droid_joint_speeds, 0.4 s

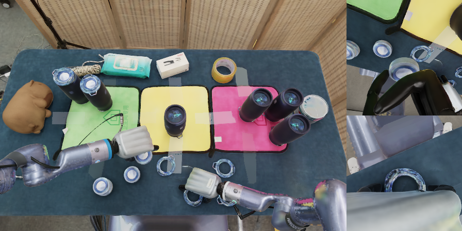R joints 57 -88 -19 -80 -98 53 5, 247 -94 11, -44 17 -88, 39 92 -1, 79, tips -11 84 132, -20 148 143, -27 81 91, -40 84 74, -56 80 64. L joints -61 -67 -7 -89 113 30 -9, 367 86 132, -35 -17 -92, 44 -90 0, 58, tips 19 87 127, 35 134 144, 34 79 85, 49 83 74, 61 81 59. Camera 229 -18 865, 35 1 -94, 3 -100 0

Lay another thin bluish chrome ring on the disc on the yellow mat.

[0.00, 0.00, 0.00, 0.00, 0.00, 0.00, 0.00, 0.17, 0.000, 0.000, 0.000, 0.000, 0.000, 0.000, 0.000, 0.000, 0.000, 0.000, 0.000, 0.000, 0.000, 0.000, 0.000, -0.37, 0.10, 0.06, 0.13, 0.03, -0.03, -0.43, 0.60, 0.000, 0.000, 0.000, 0.000, 0.000, 0.000, 0.000, 0.000, 0.000, 0.000, 0.000, 0.000, 0.000, 0.000, 0.000]
